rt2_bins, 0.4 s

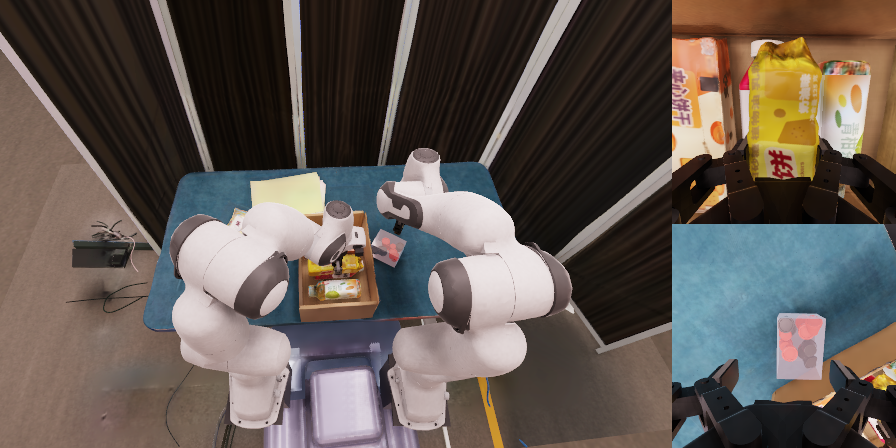R 450 -213 205, 1 0 -100, -88 48 -1, 85. L 342 12 101, 0 0 -100, -99 -10 1, 53. Camera -196 33 1198, 54 -1 -84, 1 -100 2

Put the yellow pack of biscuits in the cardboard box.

0 128 128 128 128 128 128 0 128 128 129 128 128 128 53
